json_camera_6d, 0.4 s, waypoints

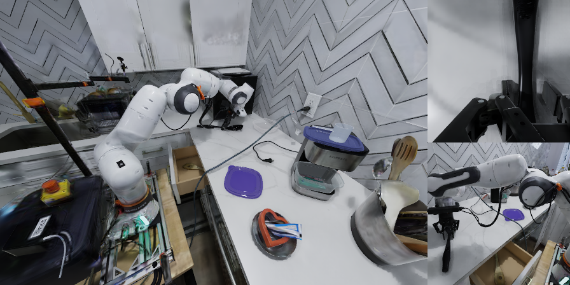R 69 -115 1035, -45 68 57, 16 -57 81, 44. Camera 515, -2 -82 -57
{"arm": {"position": [0.069, -0.115, 1.035], "rotation": [-0.876, -0.458, -0.149, 0.161, -0.570, 0.805], "gripper": 0.044}}

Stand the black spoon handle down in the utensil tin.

{"arm": {"position": [0.067, -0.116, 1.031], "rotation": [-0.880, -0.455, -0.137, 0.166, -0.565, 0.808], "gripper": 0.044}}
